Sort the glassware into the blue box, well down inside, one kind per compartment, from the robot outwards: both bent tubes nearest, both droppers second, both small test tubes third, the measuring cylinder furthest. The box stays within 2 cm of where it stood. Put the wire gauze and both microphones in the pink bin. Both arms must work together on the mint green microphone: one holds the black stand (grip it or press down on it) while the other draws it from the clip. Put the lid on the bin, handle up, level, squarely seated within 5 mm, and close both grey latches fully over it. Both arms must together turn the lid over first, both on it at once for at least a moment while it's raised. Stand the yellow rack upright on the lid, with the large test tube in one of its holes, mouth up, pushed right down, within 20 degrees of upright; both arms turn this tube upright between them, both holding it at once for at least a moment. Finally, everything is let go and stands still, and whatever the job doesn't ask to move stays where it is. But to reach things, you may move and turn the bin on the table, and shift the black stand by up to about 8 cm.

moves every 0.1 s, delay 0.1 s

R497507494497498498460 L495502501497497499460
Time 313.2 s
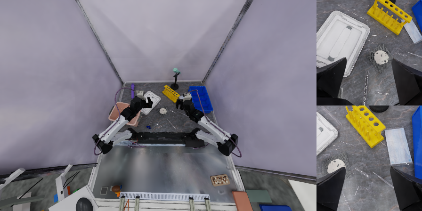C561 R545685363482538591598510515086 L471669362533541585594479474085

R493514489494495497460 L490504502495494498460
R489525480489492494460 L483506503491489497469
R484533473485489492482 L477506506488485496495
R487530475486490493487 L480503506489486496500
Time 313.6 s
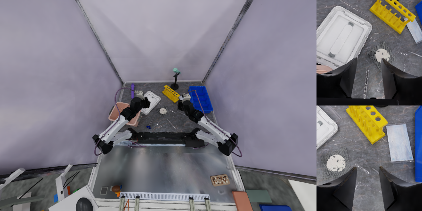C561 R543688360480543588598508519038 L468671362529546584595477480044

R487532473484490493500 L479498506490485495500
R488533472484490493500 L478496505490484494500
R488530474485491493500 L479494505492486494500
R487531472485490493500 L477496506490484494500
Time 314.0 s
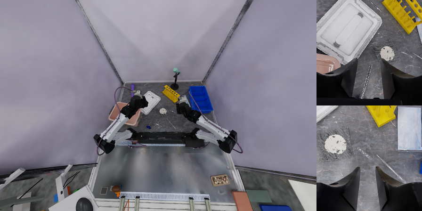C561 R539697352475557578596504528030 L462675364519556581596473496043

R487533471484490492500 L477498505489484494500
R488529474486491494500 L481496504491486494500
R488531471484490493500 L481497504490486494500
R488532470484490493500 L480498503489486493500
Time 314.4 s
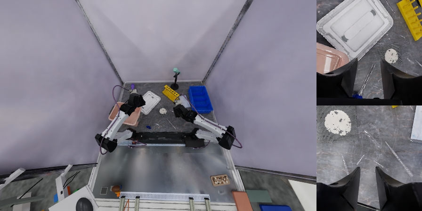C561 R535706344472570566592501538030 L454677366508564576595471514043

R489527473486491494500 L482496504491487494500
R488530471485490493500 L481498504490486494500
R488531470484490493500 L481499502489486494500
R489527473486491493500 L483497503491487494500
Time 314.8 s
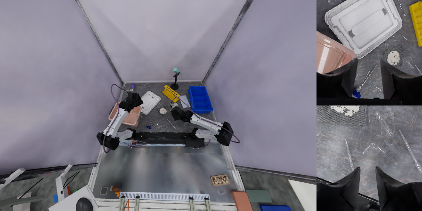C561 R532714337471580553588501547030 L447680368501572569590470531043

R489528472485491493500 L479499503489485494500
R489527471485491493500 L478501502488484493500
R489527473486491494500 L474501504486481493500
R490527475488492495500 L472503504484480492500
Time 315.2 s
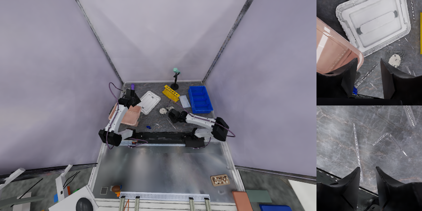C561 R528723329474589537583501556030 L440682369494580559583471548043

R493521484492495498500 L472503502484480492500
R495518491496498500500 L473503501484480492500
R495511496 L473504500483480493500
R495505498 L474504500483480493500
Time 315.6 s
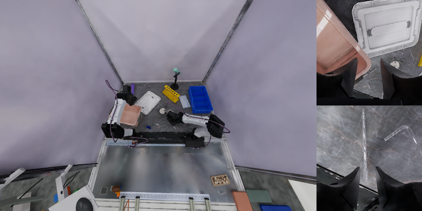C561 R528730324476593528580503560030 L430686372488589543569476568043

R495501499 L473504500483479493500
R496500499 L473505498483479493500
R497500498 L473504498483479493500
R497500498 L474504497483479493500
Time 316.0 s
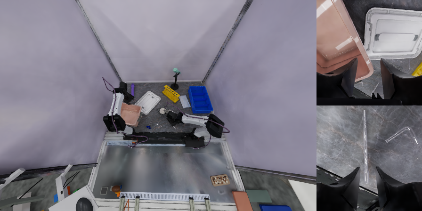C561 R527731324475593528580503560030 L420690374486596525552486584043

R498500498 L483501496487485494500
L485500494488486495500
L488498494489488495500
L489497496491489496500
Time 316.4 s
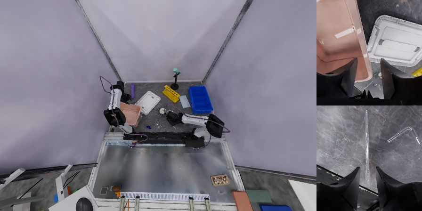C561 R527731324475593528580504560030 L413693374488599510538495592043

L489500496492490496500
L492502494493492497500
L493501495494493497500
L494500496495494498500
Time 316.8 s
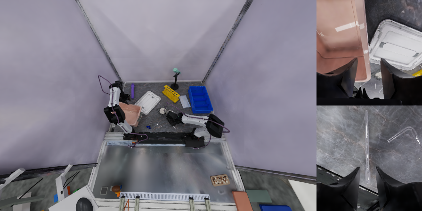C561 R527731324475593528580504560030 L410695374490599503530500595043

L496501497496495498500
L498502497497497498500
L498503498498497499500
L498502497498498499500
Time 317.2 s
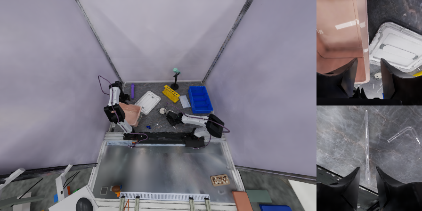C561 R527731324475593528580504560030 L409696374490600501528502596043

L498502496497498499500
L498502495497498499500
L498502496497498499500
L499502496497498499500
L498502496497498499500
L499502496498498499500
L499500496
L501499497
L501499497
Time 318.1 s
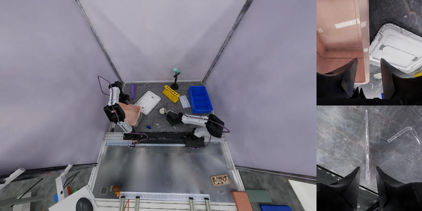C561 R527731324475593528580504560030 L408697374491600500526503597043

L501499498
L501499498
L501499498
hold
hold
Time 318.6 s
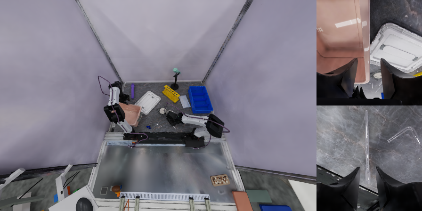C561 R527731324475593528580504560030 L408697374491600499526503597043

R500503500497499498500
R501506500495499496500
R501509499492500494500
R500507501491500494500
R497508503493500496500
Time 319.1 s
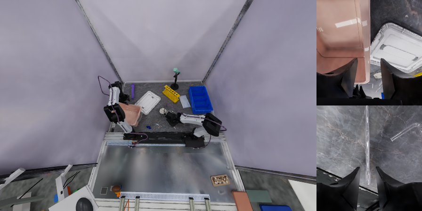C561 R528735322480595522580503560030 L408697374491600499526503597043

R497510504495499498500
R498507504
R500500500500500500500 L500500500
R500500500
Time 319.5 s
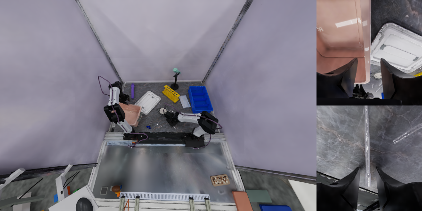C561 R528737322483597518581503559030 L408697374491600499526504597043

hold
hold
hold
hold
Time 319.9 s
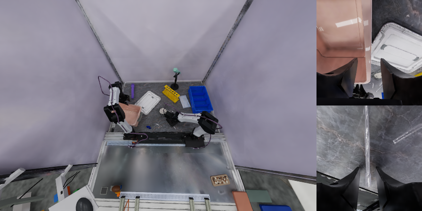C561 R528737322483597518581503559030 L408697373491600499526504597043

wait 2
R500504502500500500500
R499508503499499501500
R499509503
R499508503499499501470
R499508503500499501470
R500505502499499501480
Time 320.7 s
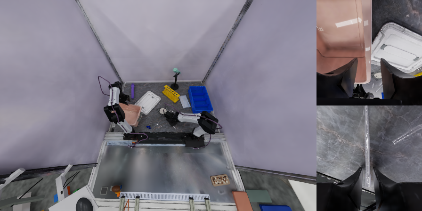C561 R528737322483597518581503559013 L408697373491600499526504597043

R500505502499500501494
R499505501499499501495
R499506501499499501495
R499502501
R499499501
R499497501
R499494501
R499491501
R499491501
R499492501
R499492501
R498491501
R498491501
R498491501
R498492502
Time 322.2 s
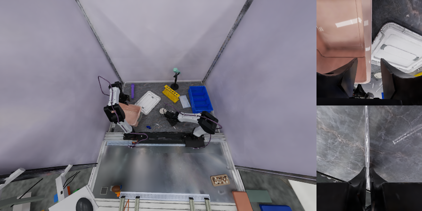C561 R528737321483597517581504559006 L408697373491600499526504597043

R498493503
R498495504
R498497503
hold
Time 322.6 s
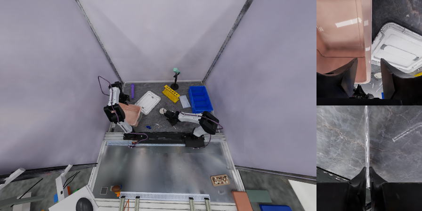C561 R528735322482597516580505559006 L408697373491600499526504597043

hold
R501488501 L500507498499501500500
R501476501 L501514496
R509466507501497500494 L501519496
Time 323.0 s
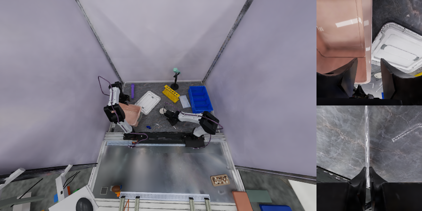C561 R528733322482597516580505560006 L408698373491600498526505597043

R519463512501494499494 L500518501
R530467514500492497494 L499514506504501501500
R536473515498489496495 L498510508504501502500
R537478515498486496495 L498507507504501502500
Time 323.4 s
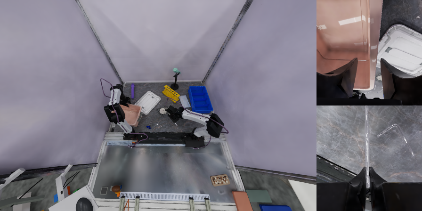C561 R531721328479596519579505562006 L409704370492600494526508596043

R538480516497484496495 L498505507504501502500
R528486510498486497495 L499504506503501501500
R527486511498485498495 L499502505503501501460
R528486513498484498495 L499500505503501501460
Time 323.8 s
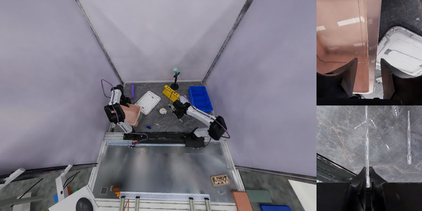C561 R542715334480596517573503568006 L409706371492600495526506596036

R531482517498483499494 L499500504502501501472
R525485515499486499494 L499500502501501501488
R525489514498484499494 L500500504501504501488
R527494514497484499494 L502500506501507501488
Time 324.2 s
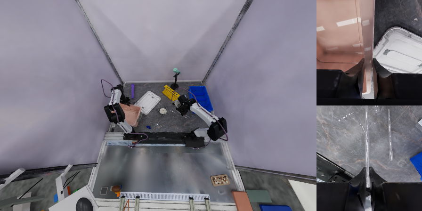C561 R551709341479597516566502575006 L409706372492600496526505596014

R532494519497483499494 L502500508501509501490
R526498516497486499494 L501500508501509501490
R524502516497484500494 L503500512502512501490
R525505517496483500494 L504500516502515501490
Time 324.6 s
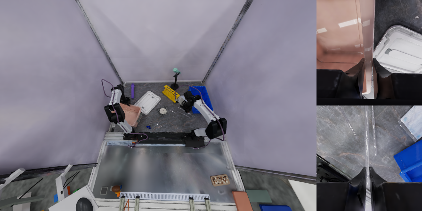C561 R562706347479597514558501581006 L409706371492600496530506595014

R530505522496483501494 L505500520502518501490
R525505519497486500494 L503500521502516501490
R523505518498485501494 L503500522503515500490
R524505519498484501494 L503500521503515500490
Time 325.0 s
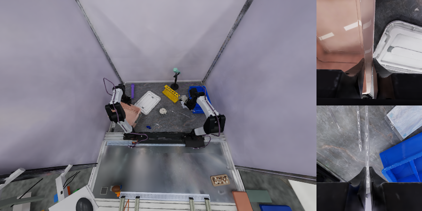C561 R572706354478597511549501587006 L411706373491600497541507591014

R529505523497484502494 L504500522503516500490
R524506519497487502494 L503500522503514500490
R523507518497486502494 L503500521503513500490
R523506518497485502494 L503500520503512500490
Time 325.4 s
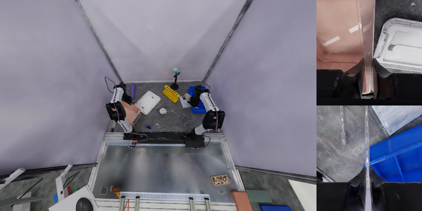C561 R582706361478597509540500592006 L413706376490600497551507586014

R528505522497484502494 L503500520503512500490
R523507517496487502494 L503500519503510499490
R523508516496487502494 L503500518504508499490
R522507516496486502494 L502500517504507499490
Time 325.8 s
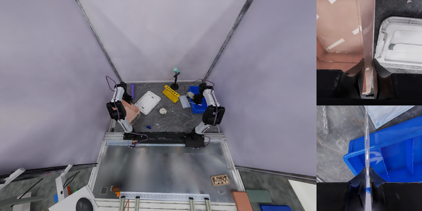C561 R592705369478597507530500595006 L413706377490599498558508581014

R528507521496485503494 L502500517504507499490
R522508515496488503494 L502500518504507499490
R523509514495487503494 L502500518504506499490
R521509514495486503494 L503500518504505499490
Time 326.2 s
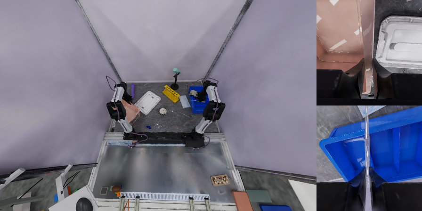C561 R602705376478597505520499598006 L414706377490599498560508579014

R526507520495485503494 L503500517504504499490
R519510512495489503494 L502500517504503499490
R520518509494489503494 L502501515504503499490
R519523508494488503494 L502500511503502499490
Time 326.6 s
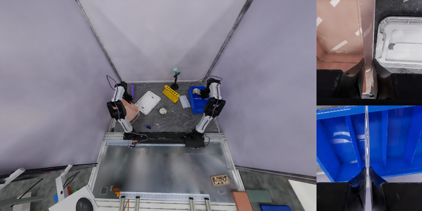C561 R611705384478598503509498600006 L414706379490599498562508578014

R516521509494490503494 L502500509503501499490
R510534506494493503494 L501500508503500499490
R503544498494495503494 L501500506
R499538496495497503494 L501500505
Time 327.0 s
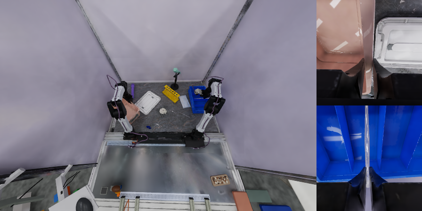C561 R617710388477597500501500600006 L414706380490599499564507577014

R497545496496498503494 L501500505
R498545498497499502494 L501500505
R497548497496499502494 L501500504
R497545498497500502494 L501500504
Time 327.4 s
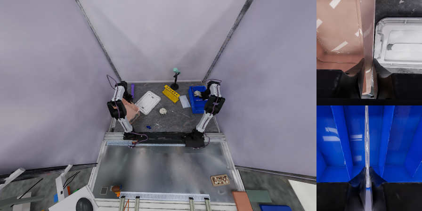C561 R617718387477597499498501600006 L414706381490600500564507577014

R497540498497500502494 L501500503
R497537496497500502494 L501500503
R496533496496500502494
R496531494496500502494
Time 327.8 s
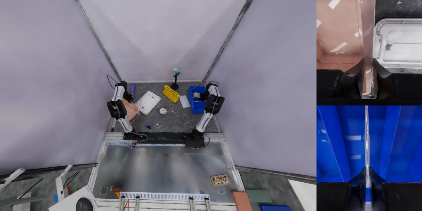C561 R617725388477597500498500600006 L414706381490600501564506577014

R495527493495500502494
R495528491495500503494
R495527491495500503494
R495529490494501503494
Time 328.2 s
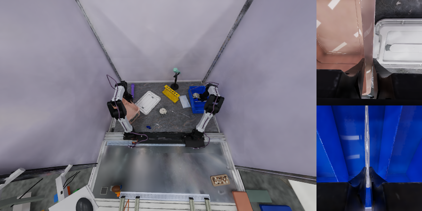C561 R617727389478597501498499600006 L414706382490600501564505577014

R494528490494500503494
R494525490494500503494
R494523489494501503494
R494521489494501503494
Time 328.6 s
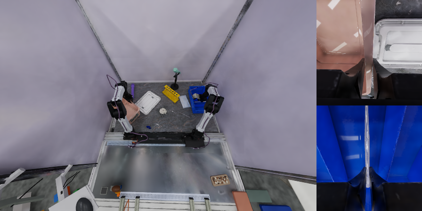C561 R618730389478597501498499600006 L414706382490600501564505577014

R494521489494501503494
R494521488494501503494
R494518489495500503494
R496511493497501502494
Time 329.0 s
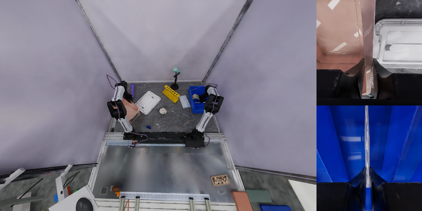C561 R617733388476597497498502600006 L414706382490600501564505577014

R498502499
R499498502
R499498501
R500498501
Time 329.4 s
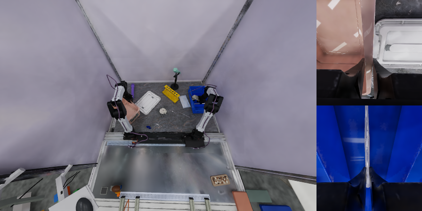C561 R616735386475597496498504600006 L414706382490600501564505577014

R500498501
R499498501
R499498501
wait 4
R501498501500500500514 L500501499500500500520
R500498501500500500508 L500500499500500500520
R500498501500500500506 L500500498499500500518
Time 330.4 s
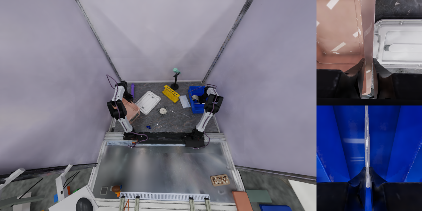C561 R616735386475597496498504600011 L415706384492600504563502578023

L496501487494501503500
L495501485493501504500
R501498501 L495501485493501504500
L496501485494501503500
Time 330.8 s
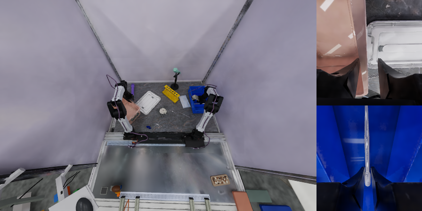C561 R616735386475597496498504600013 L415706385493600507563499578033

R500487500 L496492486494501503500
R500476499 L497484490495501502500
R499463498 L498477493497501501500
R499454496 L498471499
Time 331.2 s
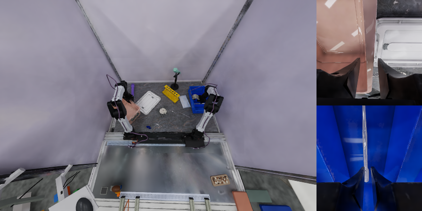C561 R617732388475597496498503600013 L415704382492600502563503578033

R497449494 L498473499
R497459492 L498481498
R489458489499498500524 L499486497
R483458485499496500524 L499488498
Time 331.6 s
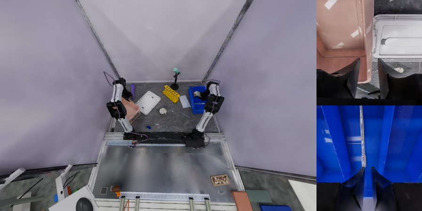C561 R617721388475597496498503600016 L415696383492600504563502578033

R479453485500495499518 L498486500
R468459484501493499500 L498487501
R459469482502490499500 L498490500
R453480479501489499500 L498493500
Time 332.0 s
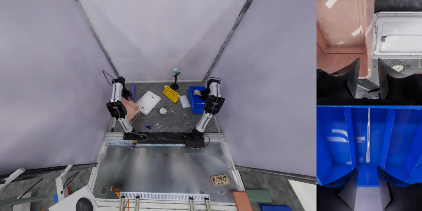C561 R612710386475597495494503600037 L415692383492600503563502578033

R463492479499492500500 L498495500
R465496482499492500500 L498497502
R465498482500493499500 L498498502
R458498480500491499500 L498499502
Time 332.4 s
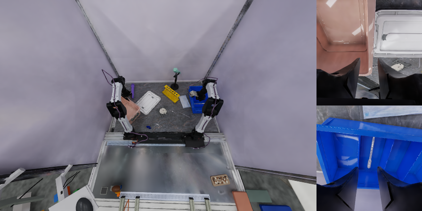C561 R600706381476597493485504599037 L415691382492600502563503578033

R465495485502492499500 L498499503
R466493488503492499500 L498499503
R467496487502493499500 L498499503
R460499483501491499500 L498500502
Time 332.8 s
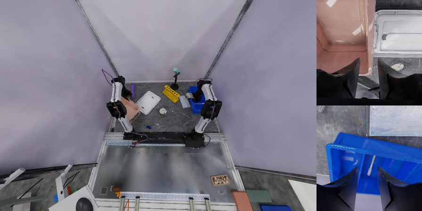C561 R588704376477597490476504597037 L415691382492600502563503578033

R466499486502493499500
R467498486502493499500
R468499485503493499500
R461500483502492499500
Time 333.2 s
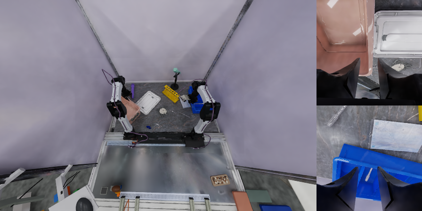C561 R577703372478597488468504595037 L415691383492600502563504577033

R467501485502493499500
R467500486502493499500
R468502486502494499500
R462502483502492499500
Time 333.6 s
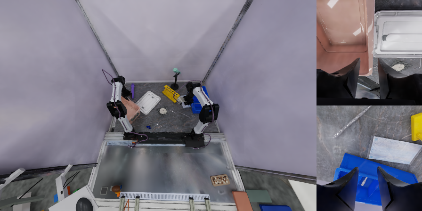C561 R566702368479597486459504591037 L415691383492600502564504577033

R468502485502493499500
R469502486502494499500
R469502486502494499500
R462503483502492499500
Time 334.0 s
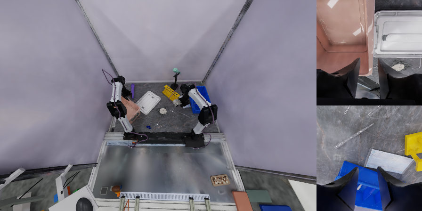C561 R555702363481597485452504587037 L415691383492600502564504577033

R468503485502493499500
R470503486502494499500
R470503486502494499500
R463503484503493499500
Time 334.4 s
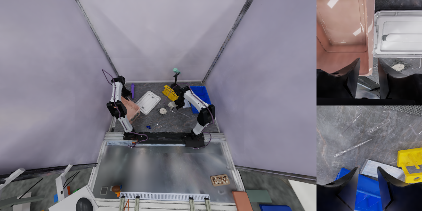C561 R544702359483597483444505583037 L415691383492600502564504577033

R468503487503493499500
R468504490503494500500
R467504492503494500500
R460504491503492499500
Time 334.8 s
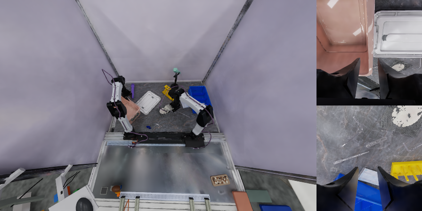C561 R534702352484597481437505578037 L415691383492600502564504577033

R464503494503493500500
R464505495504493500500
R465506495504494500500
R458508492504492500500
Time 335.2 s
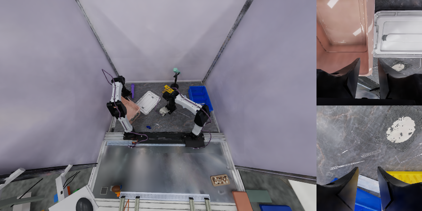C561 R523703348486597480431505572037 L415691383492600502564504577033

R463507494504493500500
R465510495504493500500
R465512496505493500500
R458514493505491500500
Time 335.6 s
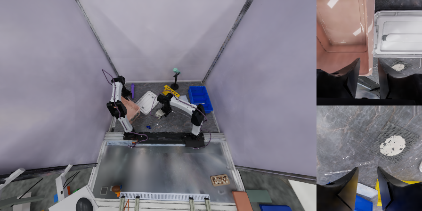C561 R513705344489597478425506566037 L415691383492600502564504577033

R464513495505492500500
R464514495505493501500
R464515496505493501500
R458517495505492501500
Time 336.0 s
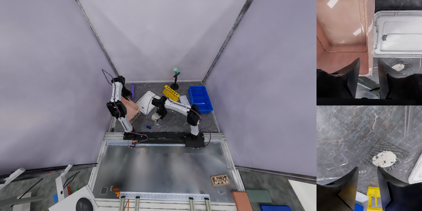C561 R502709340491597477420507559037 L415691383492600502564504577033

R464515495505492501500
R465517494505492501500
R465516495505492501500
R457517494505491502500
